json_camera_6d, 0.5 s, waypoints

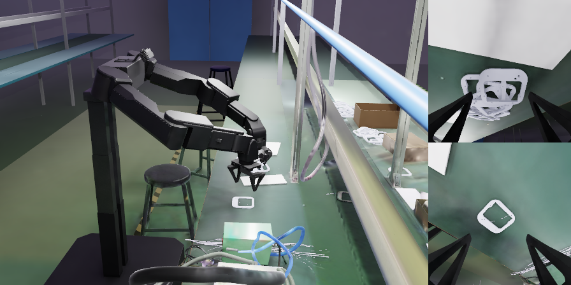R 122 160 1675, 0 94 34, 63 26 -73, 98. L 181 100 1979, -2 85 53, -95 15 -28, 99. Camera 809, 0 -94 -34
{"right": {"position": [0.122, 0.160, 1.675], "rotation": [0.773, -0.219, 0.595, 0.634, 0.262, -0.727], "gripper": 0.098}, "left": {"position": [0.181, 0.100, 1.979], "rotation": [0.321, 0.506, -0.801, -0.947, 0.149, -0.285], "gripper": 0.099}}

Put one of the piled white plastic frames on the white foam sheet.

{"right": {"position": [0.121, 0.161, 1.676], "rotation": [0.774, -0.216, 0.595, 0.633, 0.273, -0.725], "gripper": 0.100}, "left": {"position": [0.177, 0.115, 1.987], "rotation": [0.316, 0.503, -0.805, -0.948, 0.137, -0.286], "gripper": 0.099}}
